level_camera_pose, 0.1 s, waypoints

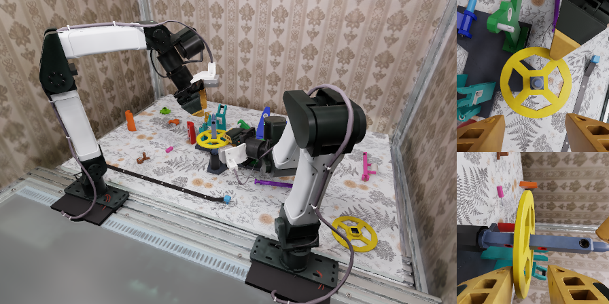R -4 452 699, -76 16 63, -12 -99 11, 27. L -80 364 740, 48 88 -5, -8 -1 -100, 49. Camera 598, 0 58 82, 100 0 0
R499613425424516563488401511027 L480591435548588495492499400049

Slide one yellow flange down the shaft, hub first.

R499617426427524563482403517026 L480590435549587494492498400048
